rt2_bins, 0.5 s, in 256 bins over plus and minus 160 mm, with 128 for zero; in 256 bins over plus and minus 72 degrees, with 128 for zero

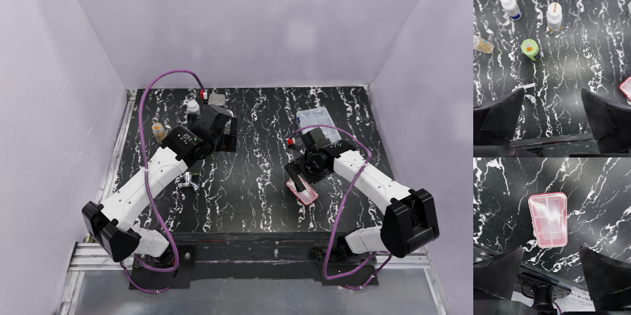R 231 -192 91, 22 16 -96, 52 -86 -2, 86. L 303 123 264, 75 -7 -65, -11 -99 -2, 86. Camera -162 48 952, 50 1 -87, -1 -100 -2

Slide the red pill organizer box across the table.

0 125 125 119 125 132 131 0 128 128 128 128 128 128 0
